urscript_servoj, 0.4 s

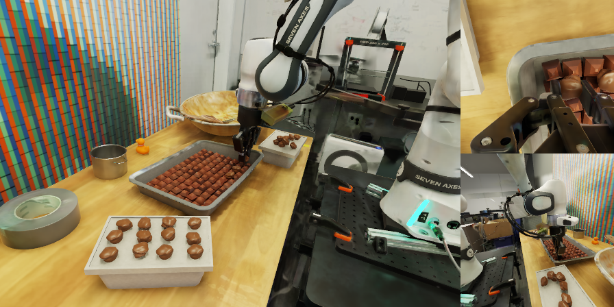R joints -5 16 2 -144 -1 161 6, 463 -24 51, 1 0 -100, 13 99 0, 22. Camera 213 680 414, 35 -83 -43, -90 -43 9
servoj([-0.0914, 0.2737, 0.0377, -2.5208, -0.0257, 2.8172, 0.0979])
rq_move(187)

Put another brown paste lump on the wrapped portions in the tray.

servoj([-0.0936, 0.2968, 0.0411, -2.4972, -0.0240, 2.8051, 0.1008])
